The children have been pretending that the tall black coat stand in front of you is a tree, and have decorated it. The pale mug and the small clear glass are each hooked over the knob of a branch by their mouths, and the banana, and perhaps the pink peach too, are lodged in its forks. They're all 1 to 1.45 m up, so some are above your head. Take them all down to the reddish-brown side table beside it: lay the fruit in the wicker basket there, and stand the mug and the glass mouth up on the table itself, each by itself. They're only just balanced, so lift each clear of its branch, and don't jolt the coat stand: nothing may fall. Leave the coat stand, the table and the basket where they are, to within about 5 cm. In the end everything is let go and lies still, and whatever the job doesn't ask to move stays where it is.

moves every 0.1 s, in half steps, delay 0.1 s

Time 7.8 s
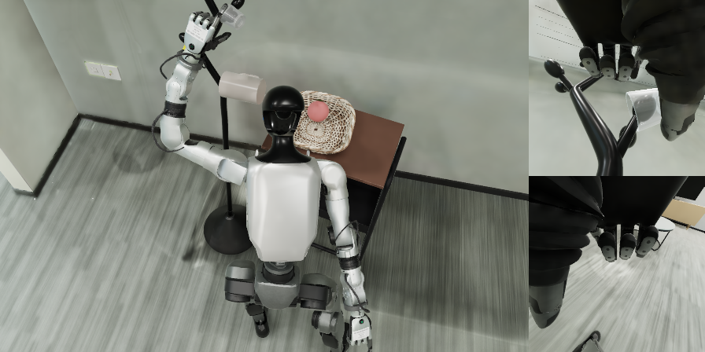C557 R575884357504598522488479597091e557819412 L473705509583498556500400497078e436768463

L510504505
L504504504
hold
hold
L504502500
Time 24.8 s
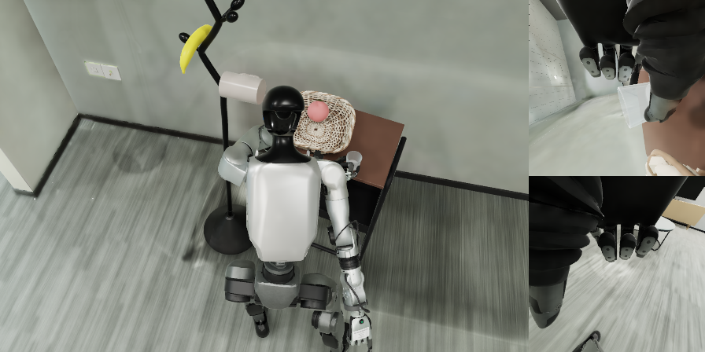C557 R575884357504598522488479597091e557819412 L572831484564527571574499433044e498796481

L500512498
L500512498
L500512498
L500512498
L500512498
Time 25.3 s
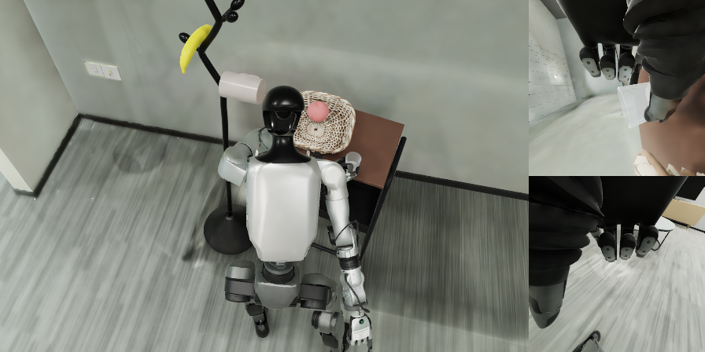C557 R575884357504598522488479597091e557819412 L572833485564527572575499434044e497799480

L500516498
L498520496
L496520496
L500500500500500500490
hold
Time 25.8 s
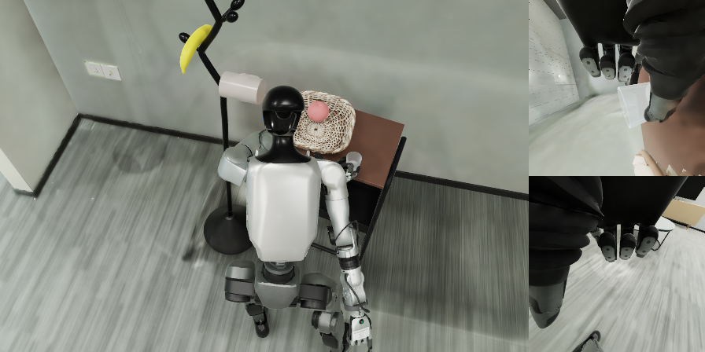C557 R575884357504598522488479597091e557819412 L573833485565525572575496434044e498800479

hold
hold
hold
L500502498500500500524
L500502498500500500524
L500502500500500500519
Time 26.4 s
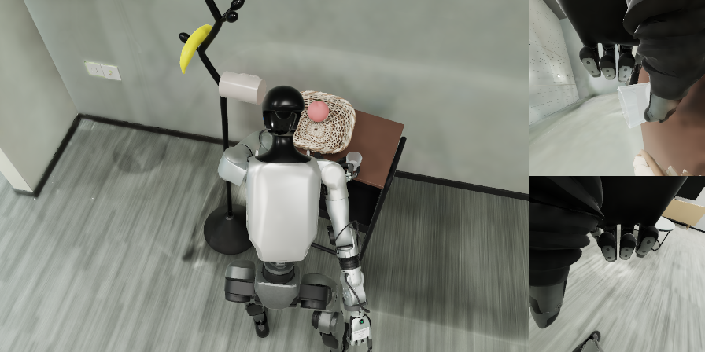C557 R575884357504598522488479597091e557819412 L573833485565525572575496434052e498800479

hold
hold
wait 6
L490484493
L481468485
L478462474492498497500
